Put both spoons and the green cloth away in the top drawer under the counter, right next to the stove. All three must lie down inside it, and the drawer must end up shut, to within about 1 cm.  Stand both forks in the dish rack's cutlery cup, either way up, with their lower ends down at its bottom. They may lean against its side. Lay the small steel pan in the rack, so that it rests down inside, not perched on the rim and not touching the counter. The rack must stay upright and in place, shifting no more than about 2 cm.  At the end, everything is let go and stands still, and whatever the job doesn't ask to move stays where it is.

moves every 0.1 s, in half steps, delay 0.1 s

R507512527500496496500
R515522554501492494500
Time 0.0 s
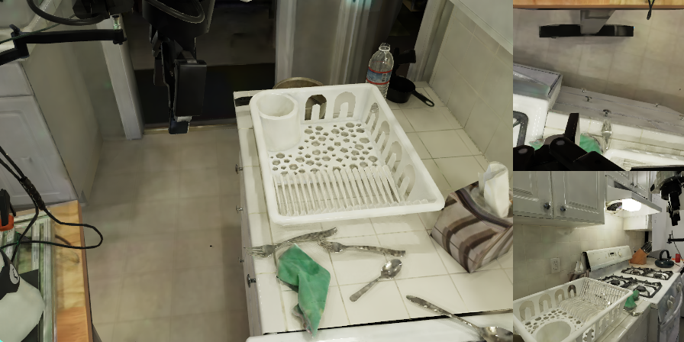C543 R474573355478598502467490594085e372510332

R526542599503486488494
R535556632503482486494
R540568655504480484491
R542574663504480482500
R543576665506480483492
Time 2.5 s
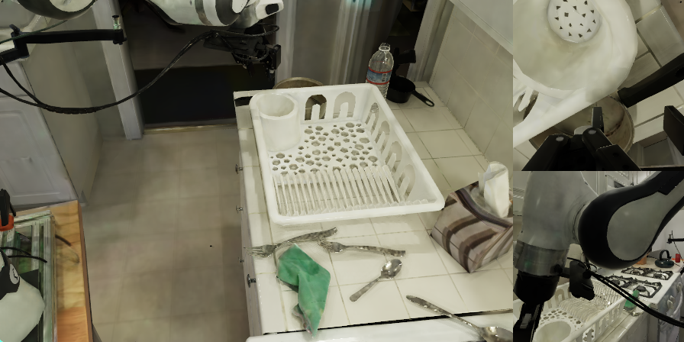C543 R505641492523596517414512550050e431537386

R550552618504490484495
R542530579503494488500
R535512548501496490500
R528498525499498492500
R523492512499498494500
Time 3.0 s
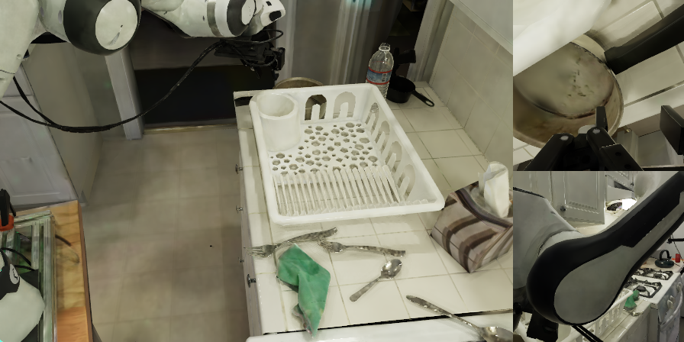C543 R510650508527594521412515546045e435553397

R515492508496498496500
R512494503496498496500
R508498501496498496500
hold
hold
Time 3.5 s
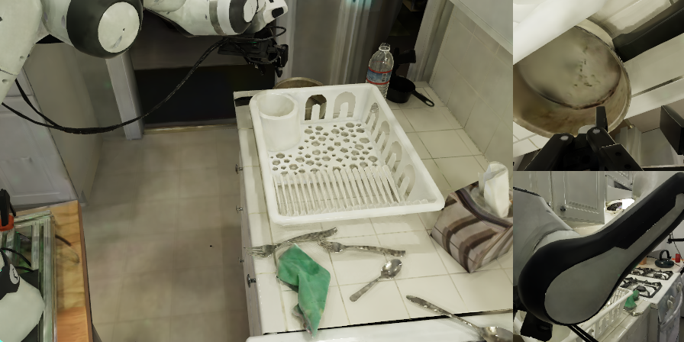C543 R512649509529593521413517545045e435554398

hold
hold
hold
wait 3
R503530506500504502500
R507560515500508504500
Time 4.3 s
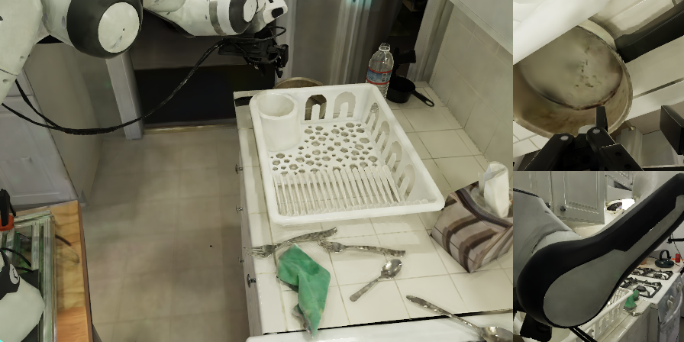C543 R512649509530593520413518545045e435556399

R514586522500508504500
R521600528502508502500
R525592531504508502500
R525576529504508500500
R519544526504506500460
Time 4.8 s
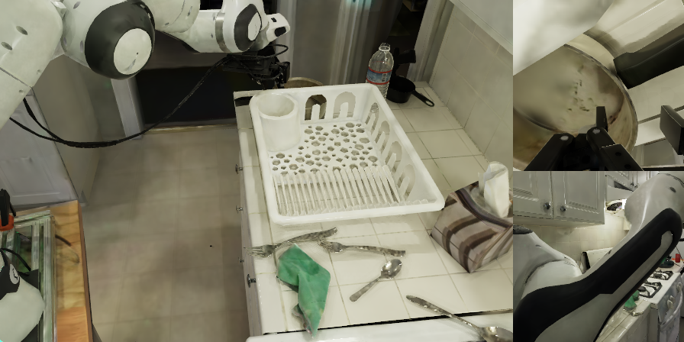C543 R514664510529594517413518546045e437566402

R514520522504506500460
R508504517504506500460
R505496511504504500468
R501496506504504502477
R500500504502504502487
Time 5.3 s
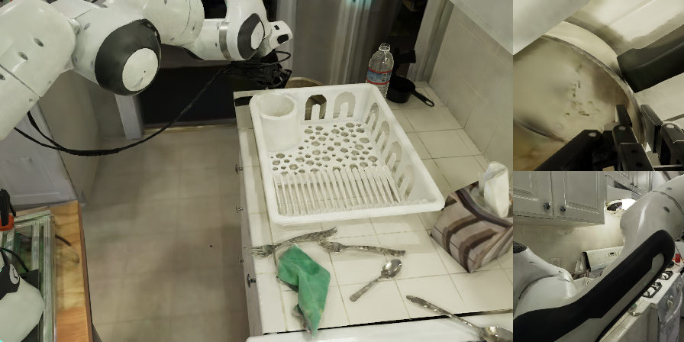C543 R517668513530594518413518546011e438573404

R498502502502504502491
R498504502502504502491
R498504502502504502491
R498504502
R496504502
